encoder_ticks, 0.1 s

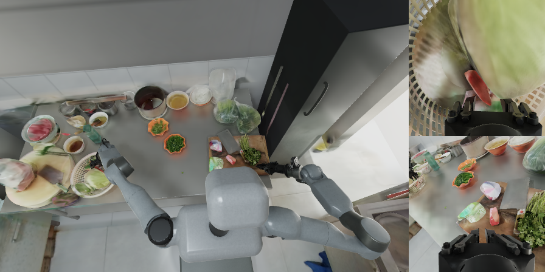R joints 22 -19 -80 113 75 -18 -43, 350 -292 210, 42 71 -57, 62 -68 -39, 14. L joints 155 52 -33 -33 22 -36 17, 499 774 58, -3 59 -81, -43 72 54, 47. Camera -88 39 1430, 48 -2 -87, -9 -100 -2
2297,1831,1134,3332,2899,1844,1563,14,3813,2640,1672,1674,2299,1640,2240,47

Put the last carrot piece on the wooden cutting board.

2297,1831,1134,3332,2899,1844,1563,14,3827,2643,1667,1688,2295,1639,2237,47
